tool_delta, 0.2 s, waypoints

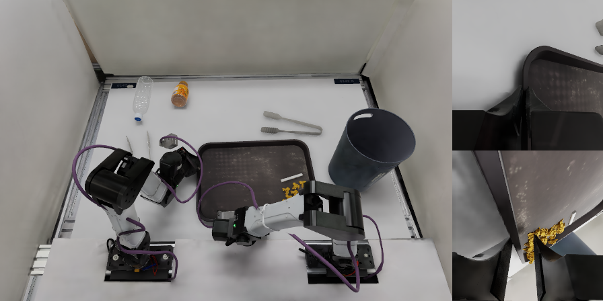R 111 926 306, 21 81 55, -1 -56 83, 25. L -123 924 523, 30 41 86, 79 -62 3, 7. Camera 945, -2 86 52, 100 2 0

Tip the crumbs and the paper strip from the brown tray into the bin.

R500499502500500498499 L496498501500499501493
